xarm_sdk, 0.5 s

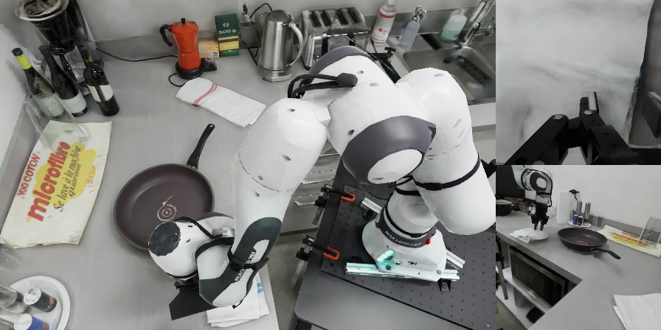R 418 297 41, -14 -8 -99, 82 55 -16, 44. Camera 220 507 976, 22 -55 -81, -93 -38 0
arm.set_servo_cartesian([417.9, 297.0, 41.2, -170.8, -0.5, 123.7])
arm.set_gripper_position(417)

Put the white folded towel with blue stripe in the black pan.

arm.set_servo_cartesian([426.8, 302.6, 30.4, -171.8, -0.2, 125.0])
arm.set_gripper_position(0)
